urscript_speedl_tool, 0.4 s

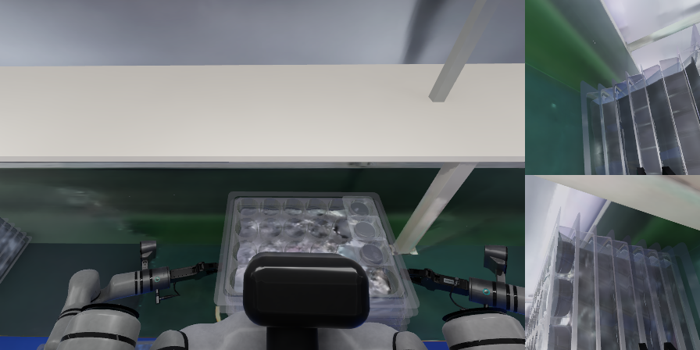R 392 711 291, -77 45 44, 48 88 -5, 22. L -139 729 321, 90 31 32, 35 -93 -9, 21. Camera 838, -1 72 69, 100 1 0

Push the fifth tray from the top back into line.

speedl(in_tool([-0.044, -0.057, -0.130, 0.00, 0.00, 0.01]), a=5) # right
rq_move(0) # right
speedl(in_tool([-0.007, 0.075, -0.123, -0.01, 0.01, 0.00]), a=5) # left
rq_move(0) # left
